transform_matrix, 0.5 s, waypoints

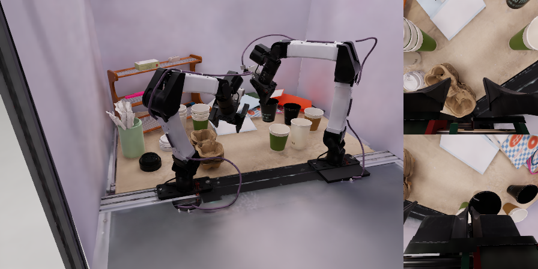R 271 -104 199, 36 15 -92, 51 -86 6, 4. L 199 81 138, 52 -35 -78, -63 -78 -6, 85. Camera -779 419 675, 85 -20 -49, -23 -97 -1
right matrix: 0.780 0.509 0.363 0.271 0.491 -0.858 0.148 -0.104 0.387 0.063 -0.920 0.199; gripper: 0.004
left matrix: 0.582 -0.627 0.518 0.199 -0.521 -0.777 -0.354 0.081 0.624 -0.064 -0.779 0.138; gripper: 0.085

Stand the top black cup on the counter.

right matrix: 0.453 0.847 0.280 0.169 0.780 -0.528 0.336 0.041 0.433 0.066 -0.899 0.158; gripper: 0.002
left matrix: 0.712 -0.185 0.677 0.253 -0.144 -0.983 -0.117 0.267 0.687 -0.014 -0.727 0.113; gripper: 0.086
